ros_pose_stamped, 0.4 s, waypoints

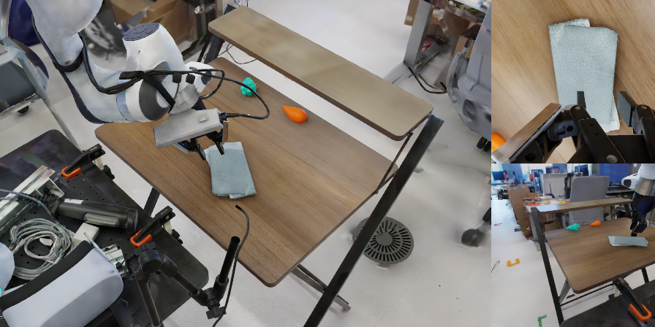R 523 -67 75, 25 -19 -95, -77 56 -32, 40. Camera 39 -724 930, 45 50 -74, 74 -67 -1
pose: {position: {x: 0.5234, y: -0.0672, z: 0.0755}, orientation: {x: -0.448, y: 0.879, z: -0.145, w: 0.069}}
gripper: {position: 0.0404}

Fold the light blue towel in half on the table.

pose: {position: {x: 0.5259, y: -0.0673, z: 0.1312}, orientation: {x: -0.453, y: 0.891, z: -0.026, w: 0.012}}
gripper: {position: 0.0401}
